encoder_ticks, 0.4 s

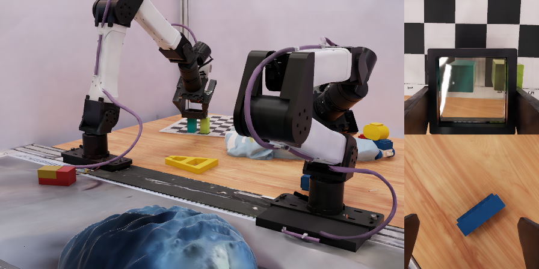R joints 0 23 23 -48 -43 -38, 142 -212 111, 49 67 -56, 81 -59 0, 86. L joints -6 102 63 -12 -19 -16, 430 306 75, 63 26 -73, 31 -95 -7, 69. Camera -823 -605 365, 80 56 -23, 58 -82 0
2043,2308,2312,1498,1559,1619,86,1982,3206,2770,1913,1835,1866,69

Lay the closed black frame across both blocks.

2043,2308,2312,1498,1559,1619,87,1986,3210,2763,1954,1863,1868,28
